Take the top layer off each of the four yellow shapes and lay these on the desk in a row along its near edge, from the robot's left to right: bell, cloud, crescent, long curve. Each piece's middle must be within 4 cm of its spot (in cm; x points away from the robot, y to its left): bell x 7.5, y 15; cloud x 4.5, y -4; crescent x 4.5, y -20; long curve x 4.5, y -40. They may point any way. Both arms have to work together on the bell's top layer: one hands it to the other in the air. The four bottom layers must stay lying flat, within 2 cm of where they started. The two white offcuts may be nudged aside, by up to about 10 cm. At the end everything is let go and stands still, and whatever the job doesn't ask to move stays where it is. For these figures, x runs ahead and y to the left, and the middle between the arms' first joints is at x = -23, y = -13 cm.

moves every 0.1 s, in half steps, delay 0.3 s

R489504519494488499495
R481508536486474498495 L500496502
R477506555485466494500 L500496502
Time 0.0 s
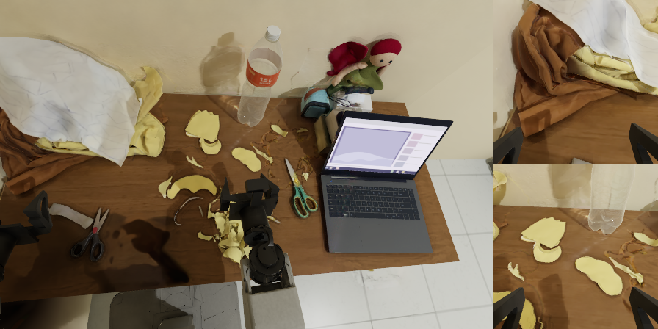C568 R517643300485539591599502516089e538629145 L398643283486539591599500515089e427628127

R483500564487466492500
R479506566485468492500
R475508567483468490500
R473506571481474489500
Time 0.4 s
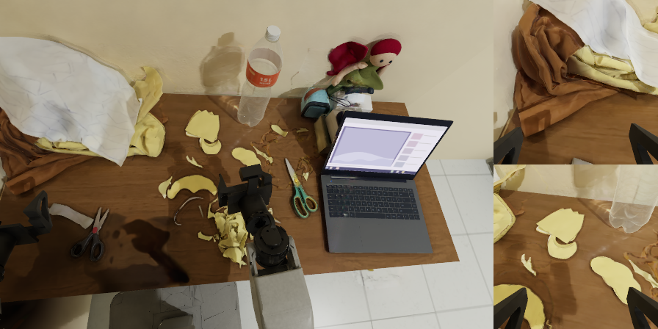C568 R512645306469548582594503534085e546632155 L398643283486539591599500515089e427628127

R476504577481478487500
R483500568485484490500e539496614
R479504568485492490500e514498609
R480506572483500488500
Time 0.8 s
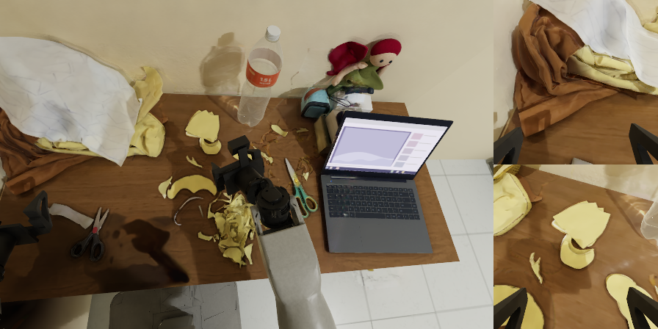C568 R506648317459561568586502551085e557634177 L398643283486539591599500515089e427628127

R476506577481506487500
R472504577479512487500e627414682
R494510592476524481500e603406695
R503510585478524481500e580412674
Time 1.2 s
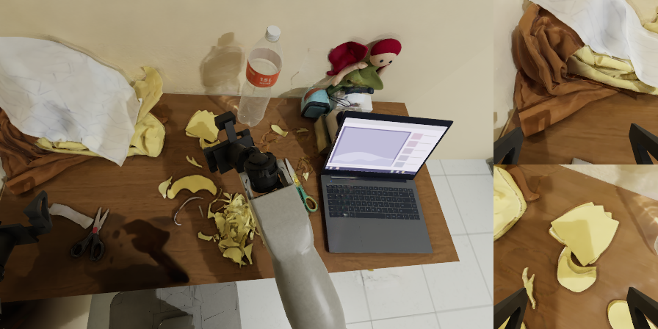C568 R496650326457569558584506554085e563632197 L398643283486539591599500515089e427628127

R496514588474532480500e538424668
R492520590470540482500e497438661
R492526594470548482500e453460643
R487528595468552484500e417478628
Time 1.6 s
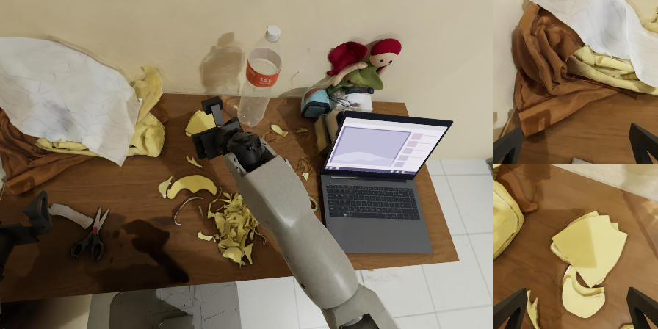C568 R493652334466576555588505547085e572624216 L398643283486539591599500515089e427628127

R481532582473546488500e416484604
R472530563482532496500e431486582
R474524543490518499500e460484555
R490514529496510499500
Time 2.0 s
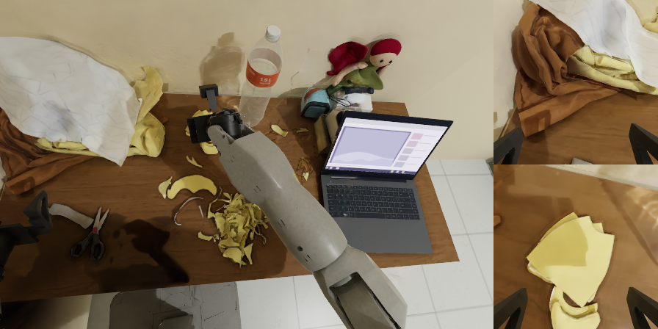C568 R493658346486586549597502524085e567620231 L398643283486539591599500515089e427628127

R512516520498506500500
R509514511e519478521
R507514507e529472524
R513506512
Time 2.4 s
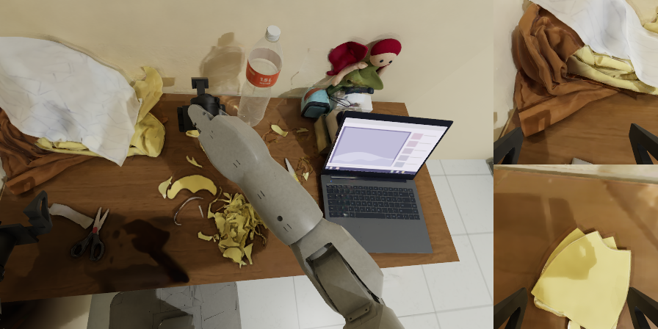C568 R488663350490589545599503516085e561618240 L398643283486539591599500515089e427628127

R519500523504504499500
R512506516
R507506509e521474523
R505504505e521474521
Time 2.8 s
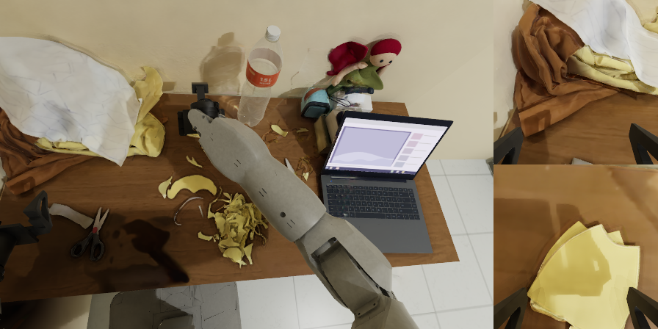C568 R488666350490589545599503516085e563615243 L398643283486539591599500515089e427628127

R512490516
R519480525
R510488515
R507496507
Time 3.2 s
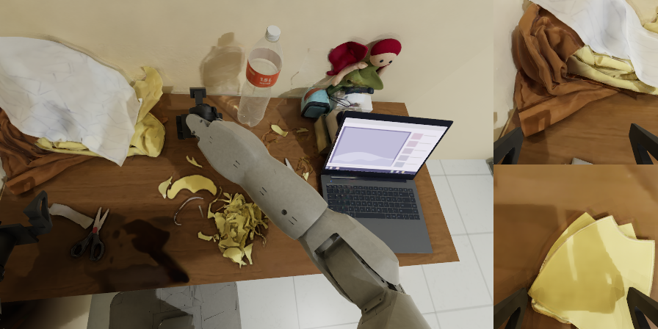C568 R487669349489589544599504516085e565613245 L398643283486539591599500515089e427628127

R505500505
R505500505
R504498503
hold
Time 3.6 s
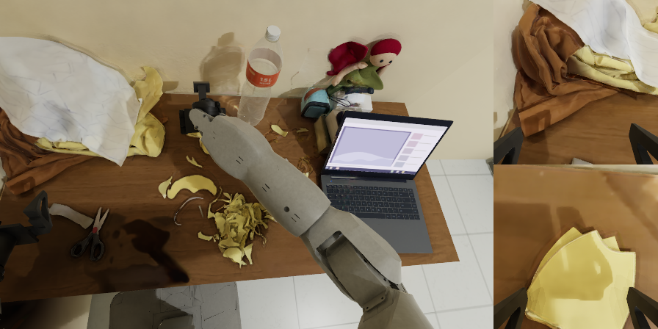C568 R488667351490589545599503515085e566613245 L398643283486539591599500515089e427628127

hold
hold
R500506502
R501512504
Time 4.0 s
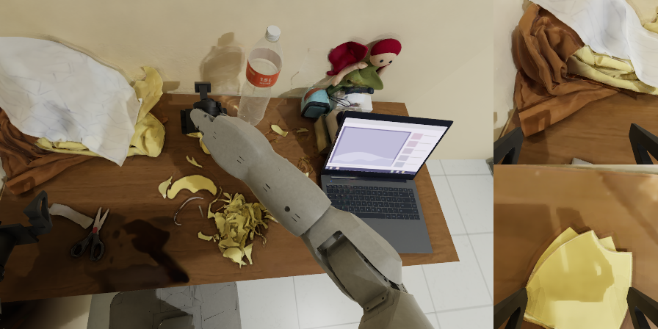C568 R489667351490588546599503515085e566613245 L398643283486539591599500515089e427628127

R503512504500502500500
R504514503e510484513
R502516500e514480516
R505510505
R513502512
R506502503
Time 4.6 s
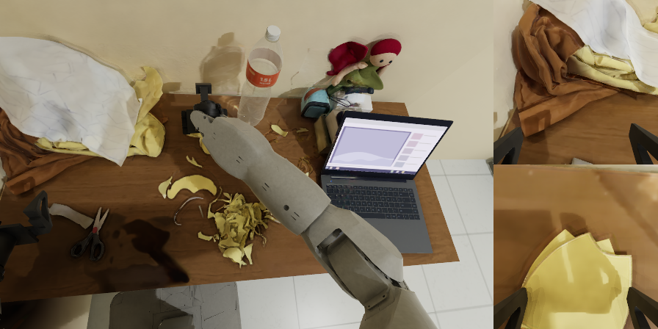C568 R488671350490589545599503515085e566612246 L398643283486539591599500515089e427628127

R498502498
hold
R498502498
hold
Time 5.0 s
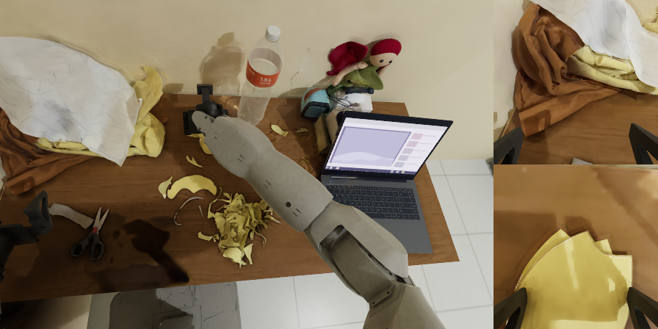C568 R490671352491589546599503514085e568610248 L398643283486539591599500515089e427628127

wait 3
R498500500500490500500
R498500500500478500500
R506500503500472498500
R510498503500472498500e537456525
R512498504500474498500e537450529
R513496506500474498500
R517488510501486496500
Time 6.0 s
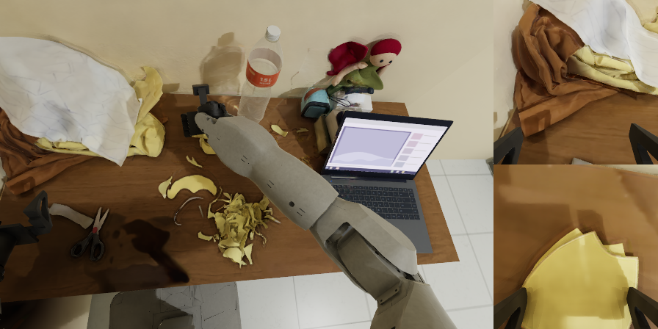C568 R488671352482588544595503532085e571606250 L398643283486539591599500515089e427628127

R513484508
R504478503e514472516
R498470502e517466520
R496460516498510500506
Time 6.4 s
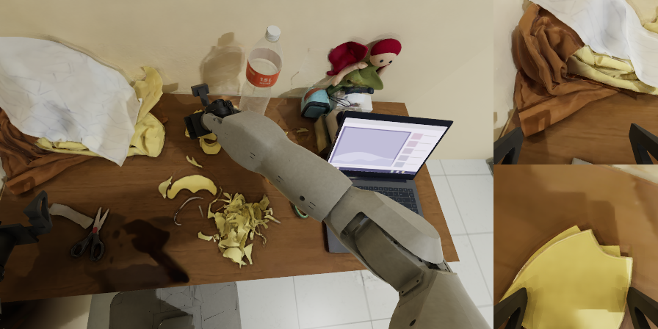C568 R490671352478589541591502542085e576600254 L398643283486539591599500515089e427628127

R507462527492524499506
R499478520486528498500
R487490510484528500500e466492530
R483502506484526500500e467484534
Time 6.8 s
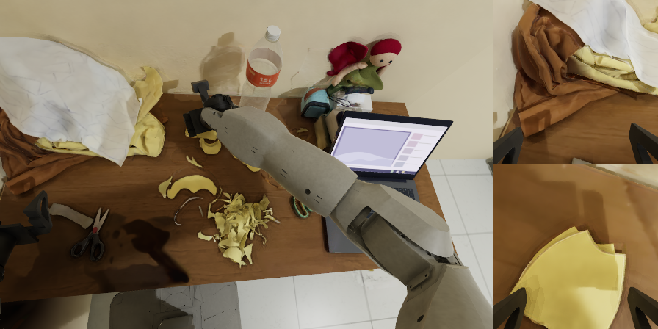C568 R492664355484590539595503532089e575597257 L398643283486539591599500515089e427628127

R494498517486524498500
R504488529494518497500
R500498516496512499500
R500512502496510499500e497472524
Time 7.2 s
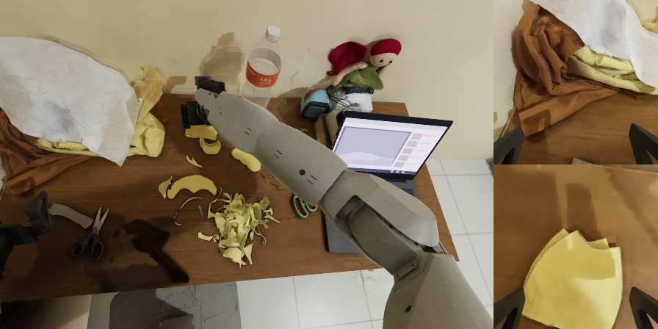C568 R490665356491595531599505515089e570596261 L398643283486539591599500515089e427628127

R502520500494512499500e499468526
R505504507496508499500
R505482523
R502486514e501486510
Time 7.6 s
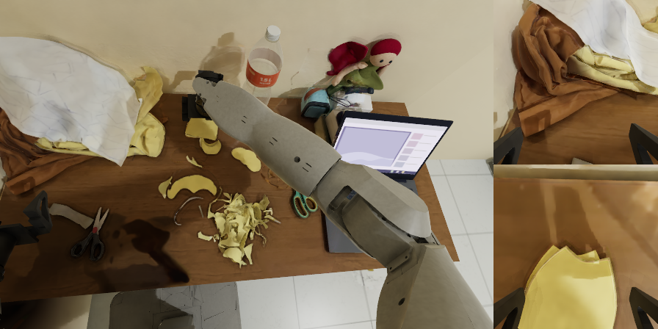C568 R489670353493596527599505509089e568594264 L398643283486539591599500515089e427628127

R504498503e501490506
R506502499
R506498503
hold
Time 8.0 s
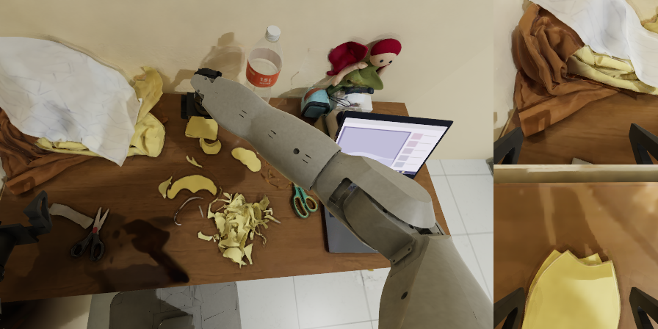C568 R489667357493596528600505507089e567591266 L398643283486539591599500515089e427628127

hold
hold
R496510499504508499500
R492518499508514499500
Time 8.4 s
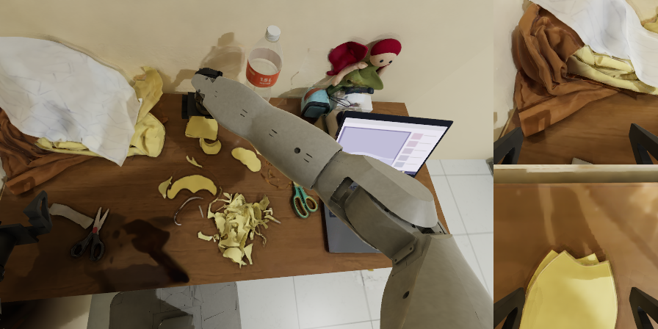C568 R490666357493596529600505506089e568591266 L398643283486539591599500515089e427628127

R491520495508512499500
R489520491e497496504
R495518495e499488510
R497508504
R499506508
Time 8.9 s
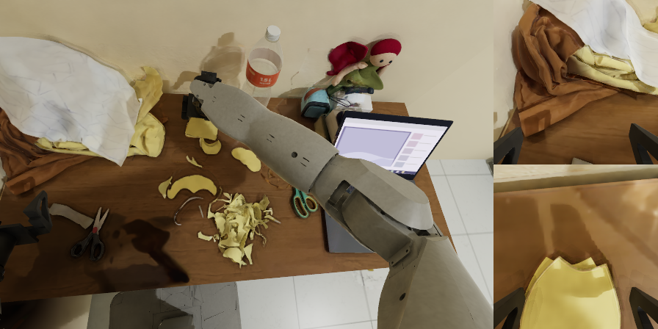C568 R490671357497594533600504499089e567592265 L398643283486539591599500515089e427628127

R497512504
R496510499
R494506497e499490508
R496504497e501490508
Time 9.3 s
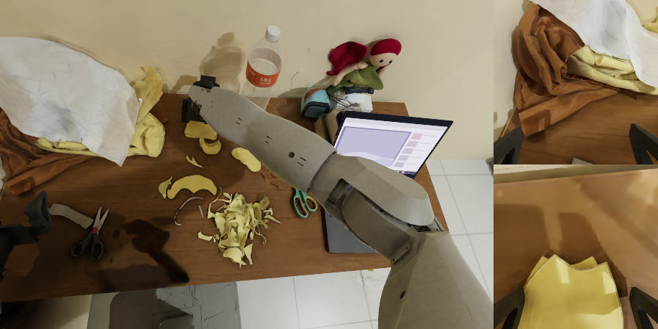C568 R490672358496594534600505498089e567591267 L398643283486539591599500515089e427628127

R498504498
R500504498
R500504498
R500504498
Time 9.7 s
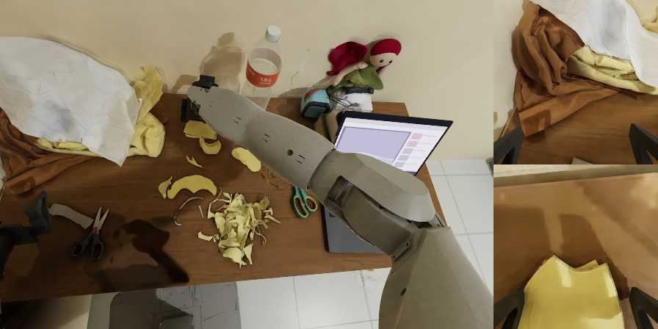C568 R489672358496594534600504499089e567590267 L398643283486539591599500515089e427628127

R500504498
R500504498
R500504498
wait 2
R500486498
R500472498
R498446500
R497424506
R494434513502498502500
R486454516
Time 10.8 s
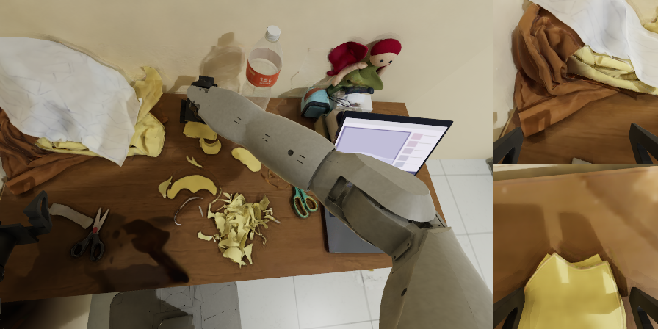C568 R489671355497595532600504499089e567589268 L398643283486539591599500515089e427628127

R489488511
R492508503e497490508
R496516501e497492508
R497506506
